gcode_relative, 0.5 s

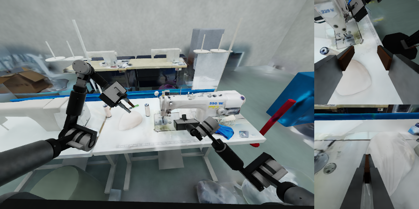R 695 -159 28, 86 7 -50, 8 -100 0, 0. L 613 172 202, -15 -66 -74, -98 22 0, 44. Base. Head 0 37. Camera 126 -4 604, 79 3 -61, 2 -100 -2

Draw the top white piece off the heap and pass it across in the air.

T1 G91 G1 X0.5 Y-0.6 Z-5.2 A-0.1 B-0.1 C0.0 S0.0
T2 G91 G1 X0.0 Y0.0 Z0.0 A0.0 B0.0 C0.0 S44.4
